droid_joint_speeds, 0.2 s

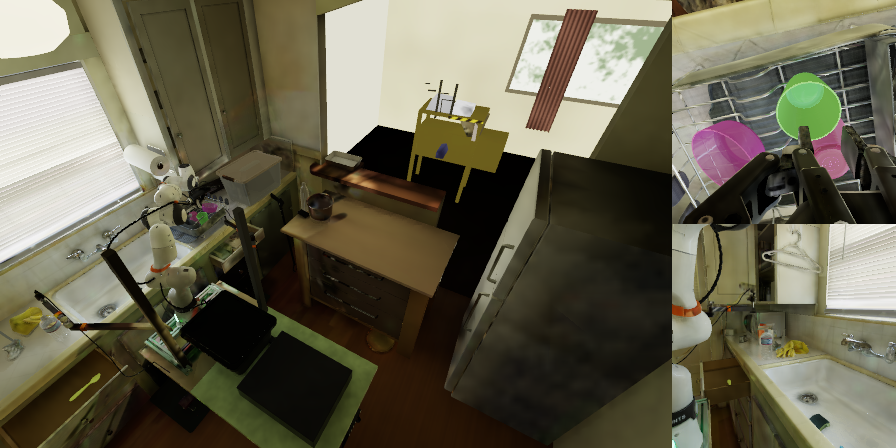R joints -54 20 2 -87 2 115 -44, 434 -547 423, 8 -7 -99, 16 99 -6, 28. Camera -1320 489 1755, 39 -66 -64, -86 -51 0

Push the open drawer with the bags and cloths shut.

[0.31, -0.75, 0.07, -0.93, -0.54, 0.09, 0.05, 0.68]
